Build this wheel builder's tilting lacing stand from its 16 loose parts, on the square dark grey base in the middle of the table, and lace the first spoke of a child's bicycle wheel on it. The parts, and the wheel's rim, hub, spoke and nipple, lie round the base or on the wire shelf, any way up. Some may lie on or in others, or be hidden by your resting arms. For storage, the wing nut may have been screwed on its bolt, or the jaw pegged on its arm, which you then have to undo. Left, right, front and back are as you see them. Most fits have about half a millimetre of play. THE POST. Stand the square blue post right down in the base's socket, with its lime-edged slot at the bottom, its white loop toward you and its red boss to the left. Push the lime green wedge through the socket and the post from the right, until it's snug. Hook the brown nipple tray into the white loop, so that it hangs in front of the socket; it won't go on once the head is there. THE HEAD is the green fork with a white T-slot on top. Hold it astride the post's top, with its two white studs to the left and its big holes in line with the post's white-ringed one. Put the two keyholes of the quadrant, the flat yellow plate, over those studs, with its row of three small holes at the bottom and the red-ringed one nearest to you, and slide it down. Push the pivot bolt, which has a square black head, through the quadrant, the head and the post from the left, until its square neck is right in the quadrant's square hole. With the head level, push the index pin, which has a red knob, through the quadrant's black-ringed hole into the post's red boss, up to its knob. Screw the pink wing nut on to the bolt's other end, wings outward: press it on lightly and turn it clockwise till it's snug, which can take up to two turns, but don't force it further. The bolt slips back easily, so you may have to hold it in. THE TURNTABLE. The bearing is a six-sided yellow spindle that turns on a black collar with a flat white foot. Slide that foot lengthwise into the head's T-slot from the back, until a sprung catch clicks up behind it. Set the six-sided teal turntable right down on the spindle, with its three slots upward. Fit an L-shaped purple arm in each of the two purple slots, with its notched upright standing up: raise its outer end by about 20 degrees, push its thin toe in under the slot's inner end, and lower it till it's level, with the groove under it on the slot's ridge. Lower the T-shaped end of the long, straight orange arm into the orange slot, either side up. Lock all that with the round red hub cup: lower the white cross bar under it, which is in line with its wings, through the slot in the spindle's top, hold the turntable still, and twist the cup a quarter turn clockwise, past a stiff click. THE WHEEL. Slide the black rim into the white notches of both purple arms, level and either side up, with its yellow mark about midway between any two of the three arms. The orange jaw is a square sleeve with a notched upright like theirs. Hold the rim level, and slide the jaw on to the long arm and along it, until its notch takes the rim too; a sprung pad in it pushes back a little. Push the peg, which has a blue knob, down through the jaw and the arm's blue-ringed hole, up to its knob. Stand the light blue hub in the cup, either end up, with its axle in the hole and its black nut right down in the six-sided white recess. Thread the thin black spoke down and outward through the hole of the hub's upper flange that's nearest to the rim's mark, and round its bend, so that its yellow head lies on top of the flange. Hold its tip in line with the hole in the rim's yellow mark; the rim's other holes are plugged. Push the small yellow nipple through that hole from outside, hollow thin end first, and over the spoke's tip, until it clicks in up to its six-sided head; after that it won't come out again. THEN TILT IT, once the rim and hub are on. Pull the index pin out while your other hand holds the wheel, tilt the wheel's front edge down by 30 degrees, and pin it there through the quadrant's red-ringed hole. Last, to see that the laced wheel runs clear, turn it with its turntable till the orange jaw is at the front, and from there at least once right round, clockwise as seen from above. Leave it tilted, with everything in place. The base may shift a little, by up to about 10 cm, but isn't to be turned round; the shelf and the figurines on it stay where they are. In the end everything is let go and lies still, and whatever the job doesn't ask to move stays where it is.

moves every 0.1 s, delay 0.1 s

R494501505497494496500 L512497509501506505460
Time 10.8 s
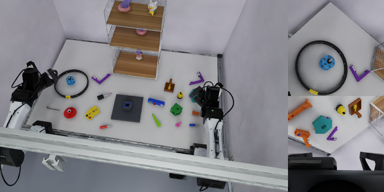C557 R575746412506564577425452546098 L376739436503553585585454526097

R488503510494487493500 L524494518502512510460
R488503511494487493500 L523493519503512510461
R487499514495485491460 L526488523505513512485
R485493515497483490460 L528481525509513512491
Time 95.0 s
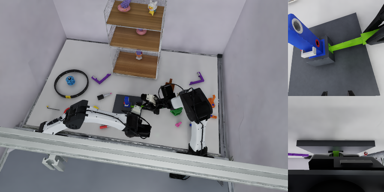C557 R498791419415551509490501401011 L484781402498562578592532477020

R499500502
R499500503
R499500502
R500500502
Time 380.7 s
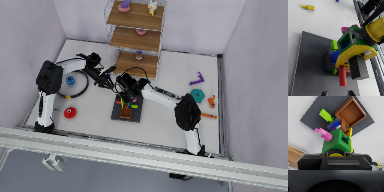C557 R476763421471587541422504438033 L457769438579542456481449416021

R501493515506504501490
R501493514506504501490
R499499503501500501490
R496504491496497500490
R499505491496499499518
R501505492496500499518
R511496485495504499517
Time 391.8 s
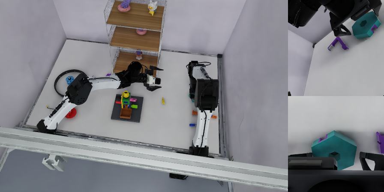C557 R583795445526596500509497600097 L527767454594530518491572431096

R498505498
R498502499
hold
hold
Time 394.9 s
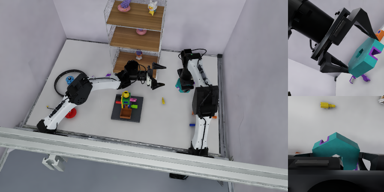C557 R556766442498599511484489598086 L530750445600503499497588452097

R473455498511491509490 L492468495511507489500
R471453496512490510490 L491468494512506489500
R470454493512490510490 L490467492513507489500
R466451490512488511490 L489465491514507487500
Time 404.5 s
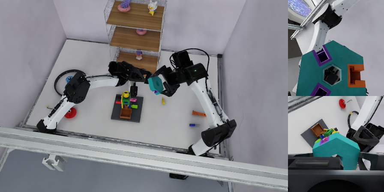C557 R514716407436573525449436558086 L509721413571478433558571539097

L506497495500499500500
L508497493
L509496492
L510495490
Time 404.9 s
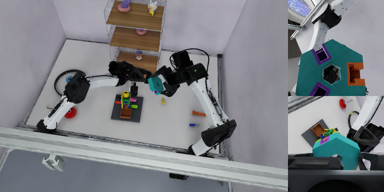C557 R514716407436573524449436558086 L509721414571478433558571540097

L510493488
L510491489
L509488490
L509486491
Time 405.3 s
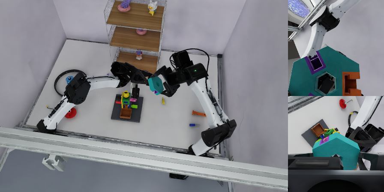C557 R514717407436573524449436558086 L512722411571480433557573539097

L508484491500498497500
L508483490500499497500
L508481489501499496500
L507481490500499496500
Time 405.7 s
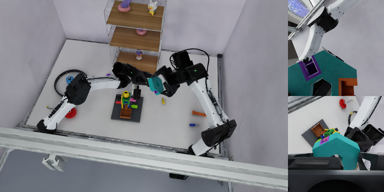C557 R514716407436573524449436558086 L514723410571480433556573539097

L508480488500499496500
L509480485499499496500
R498501501 L509480485499499497500
R498501501 L508480486499499497500
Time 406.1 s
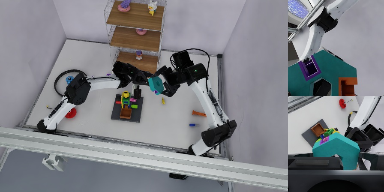C557 R514716407436573524449436558086 L514723410572481433557571541097

R498501502 L508480486498500497500
R498500502 L507479486498500497500
R498500503 L507479486498500497500
R497500502 L507480487497499497500
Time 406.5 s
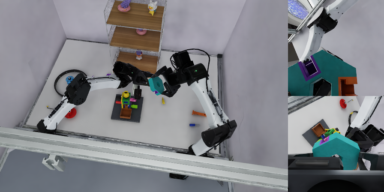C557 R514716407436573524449437558086 L514723410571481432557571541097

R497501503 L507480488497499497500
R497502504 L506481488497499497500
R497502505 L506481489497499497500
R497501504 L506481489497499497500
R496501504 L501482492498499497500
R496501504 L496482495498500496500
R497501504 L496482495498500496500
R497502505 L494484498497500497500
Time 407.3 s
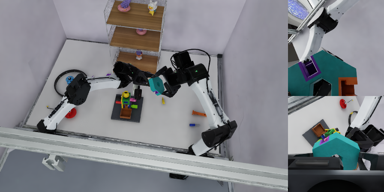C557 R515716406436573524450436558086 L514722409571481432557571541097

R498502505 L493486501498499497500
R498502504 L492487503498499497500
R497502504 L491490506498498497500
R497502504 L490491508498498498500
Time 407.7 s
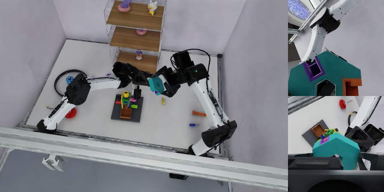C557 R514716407436573524450436558086 L513721409570480431558571539097

R498502504 L491493510498498498500
R499500503 L491494511498498499500
L493494509498498499500
L495495508498498499500
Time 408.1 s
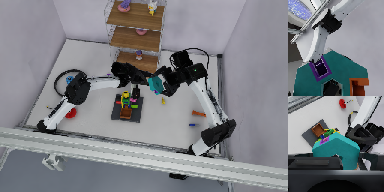C557 R514717408436573524450437559086 L512721410570480431559571539097

R501498499 L496496507498498499500
R501497498 L496496507498497499500
R501496497 L496496507499497499500
R501496497 L496497507
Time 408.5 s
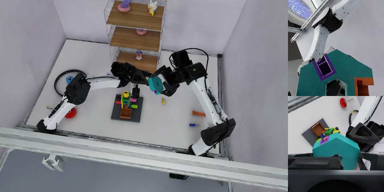C557 R514718408437574524449437559086 L512720410570479432559571538097

R501496497 L496497506
R501496497 L496496504
R500496497 L496494503
R500496497 L496494502
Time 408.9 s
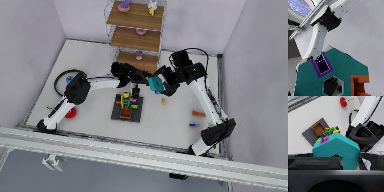C557 R514718409437574524449437559086 L511721411571478433558572538097

R500496497 L497494500
R500497497 L499495498
R499498498 L500497496
L501499497
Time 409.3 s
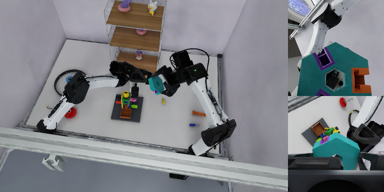C557 R514717408437573525449437558086 L510720412572478434558572539097

L501501497
L501501497
L501501498
L500500499
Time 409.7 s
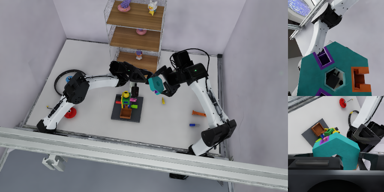C557 R514717408436573525449436558086 L510720412572478434558571540097

L499500501500501499500
hold
hold
hold
L501502501
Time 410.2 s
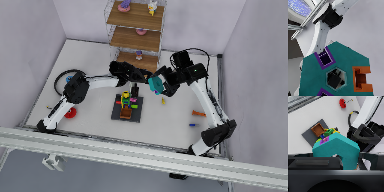C557 R514717407436573524449436558086 L510719412571478434559570540097

L502503501
L502506502
L503509502
L503509502
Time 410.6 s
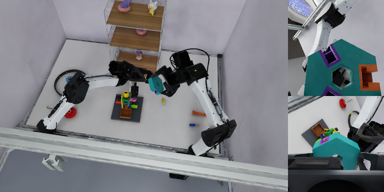C557 R514717407436573524449436558086 L509717411571477433560569540097

L503508502
L502507502
L501505501
L500502500
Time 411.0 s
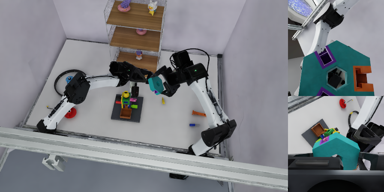C557 R514717407436573524449436558086 L510719412571477433560570539097

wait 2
L501501500
L502501499
L503500498
L504500497
L505500497
L505500498500499501500
L507498495
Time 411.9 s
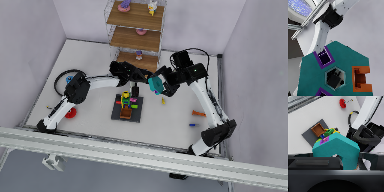C557 R514717407436573524449436558086 L510719412571477433559570539097

L510497492
L511495489
L510492488
L509490488
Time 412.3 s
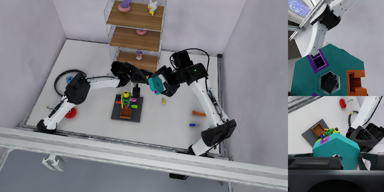C557 R514717407436573524449436558086 L512721411571479433558570540097

L510488487
L510486485
L511485484
L510484485
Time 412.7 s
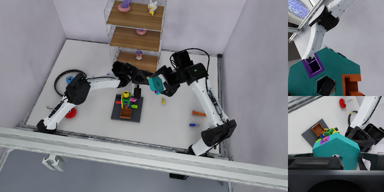C557 R514716408436573524450436558086 L513722411572480433559570542097

L508483486497500499500
R499502501 L507482487497500499500
R499502501 L506482488497500498500
R499502501 L506482488497500498500
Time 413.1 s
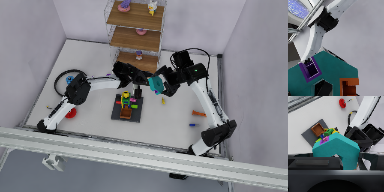C557 R514716407436573525450436558086 L514722410572480433558570542097

R499502501 L506482488497500498500
R499502501 L506482488497500498500
R499502501 L506482489497500499500
R499503502 L505483490497500499500
R499504502 L505483491497500499500
R499504502 L505483491497500499500
R499504502 L505483491497500498500
R499504502 L505483491497500498500
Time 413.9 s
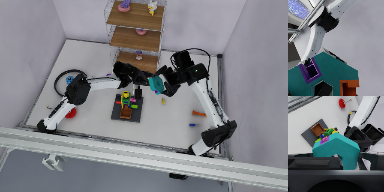C557 R514715407436572525450436558086 L514722409571480433559570541097

R498505502 L505484491497500499500
R499506502 L505485491497500499500
R499506503 L505486491497500499500
R499506503 L505486491497500499500
R499506503 L501485494497500499500
R499506503 L497485497497500499500
R499506503 L497485497497500499500
R499506503 L495486500497500499500
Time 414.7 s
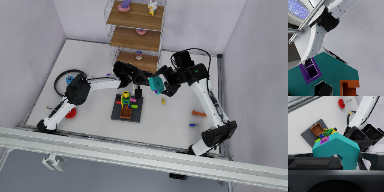C557 R514715407436572526450435557086 L514721409571480433559570541097

R499506502 L493487502497500499500
R499506502 L492487504497500499500
R499507502 L491487506
R500508502 L490489509
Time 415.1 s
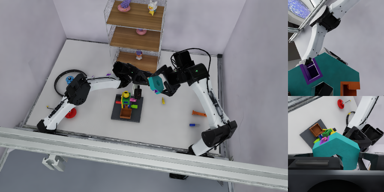C557 R514715407435571526450434557086 L514721409571480432558571539097

R500508502498501498490 L490490510
R501508501 L491490509499498497500
R501507500 L493491508499498497500
R502506499 L495491507499498498500
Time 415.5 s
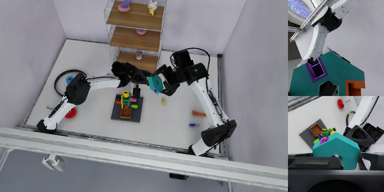C557 R514715408435572525450435557086 L512720410570479432559571539097

R502505498 L495492507
R502504498 L496492506499498498500
R502503498 L496492506499498498500
R501502498 L497492506498498498500
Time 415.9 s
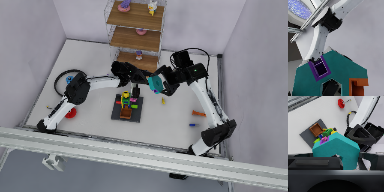C557 R514716408435572525450435558086 L512720410570480432559571539097

R501501497 L498492505498498499500
R501501497 L498493504
R501501497 L499493504
R501501497 L499494504
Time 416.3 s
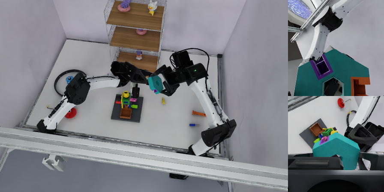C557 R513716408435572526451435558086 L511720410570479432559571539097

R501501497 L499494504
R501500497 L499495503
R500493502 L497500497503501500500
R499491505503500503490 L497502494504502500500
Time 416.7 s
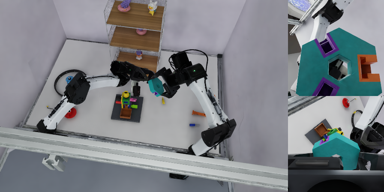C557 R514719406438575523448439560086 L512718413573475436558572538097

R498491504504499503490 L497502492504503500500
R498491504504499503490 L498504493504503501500
R498491504504499503490 L499506494504503501500
R498491504503499503490 L499507494503502501500
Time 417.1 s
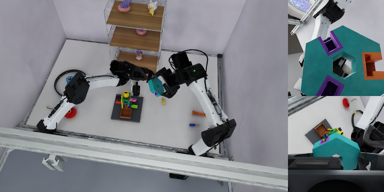C557 R514719406438575522448439560086 L511716413572475436559571538097

R498491504503499502490 L499506495503502501500
R499492504504500502490 L500505496502502501500
R499495503 L500502497
hold
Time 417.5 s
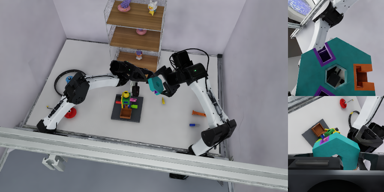C557 R514716407436573525449436558086 L511718412571477434559571539097

R500502499
R501503498
R501503498
R500504499
R499504500
R499506500
R498507500
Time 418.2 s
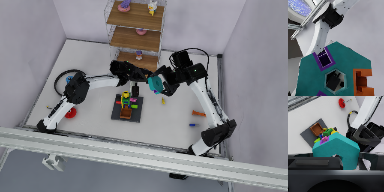C557 R513716408436572525449435557086 L511718412571478433559571539097

R496507503
R494505505
R492503507
R491504509 L501501501
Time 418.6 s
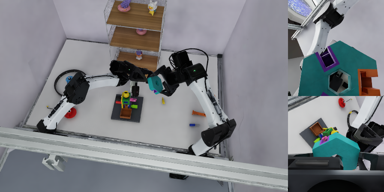C557 R513717409436572526450435557086 L511718412571478433559570539097

R491504509 L501501501
R491502509 L501502501
R492500509
R492500509
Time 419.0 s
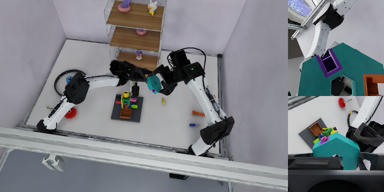C557 R511719411436573524449436557086 L511718412571478433559570539097

R494499508
R496499506
R498499504 L501501501
R498499504 L501501501
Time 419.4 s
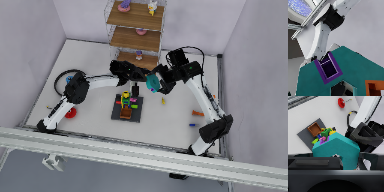C557 R510719412435572524449436557086 L511717412571478433559570539097

R498499504
R498499503 L501502501
R498499503 L501502501
R499499502 L501502501
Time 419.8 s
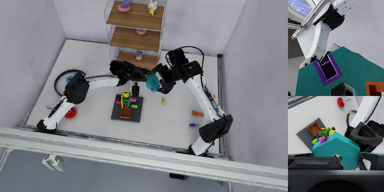C557 R510719412436573524449436558086 L511717412571477434559570539097

L501502500
L501502500
L501502501
L501502501
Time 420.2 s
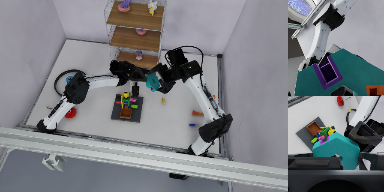C557 R510718413436573525450436558086 L511717412571477434559570539097

L501502501
L501502500
L501502500
L501502500
L501502501
L501502500
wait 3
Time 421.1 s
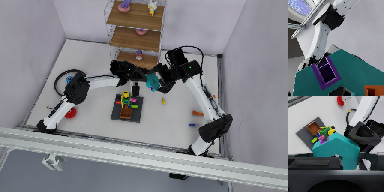C557 R510718413436573525450436558086 L511718412571477434559570539097

R499498500
R499497501
R499497501 L500500500500500500460
L500500500500500500460
R500502498 L500500500500500500460
R500502498 L500501500500500501460
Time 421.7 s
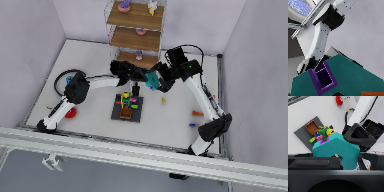C557 R509717414436572526450435557086 L511717412571477434559570539087

R500502498 L500501500500500501460
R500502498
R500502498
R500502498
R500502498
R500502498
R500502498
R500501498
R500502498
R500501498
R500501498
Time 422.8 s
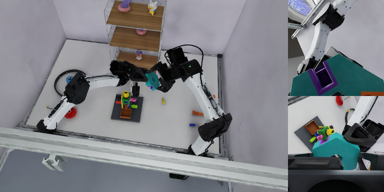C557 R509717414436573526449435557086 L511718412571477434560570540087

R500501498
R500501498
R500501498
R500500498
R500500498
R500501498
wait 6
R501503494497499499514
R503505491495498499513
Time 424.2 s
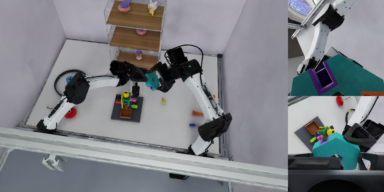C557 R509717414436573526449435557086 L511718412571477434559570540087

R512493489497498499512
R520478493502498499500 L498494499501499496490
R525468497507498499500 L496489499502498492490
R529478502515495495500 L497489500502498493490
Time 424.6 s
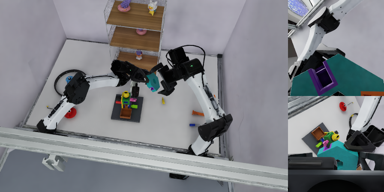C557 R512712408435573521451438562097 L512721412572481433554575537087

R530496504520492491500 L497489501501498493490
R530510503523489487500 L501487505495497499490
R533511501526487485500 L504484508488496505490
R533509503530486484500 L507483512482495511490
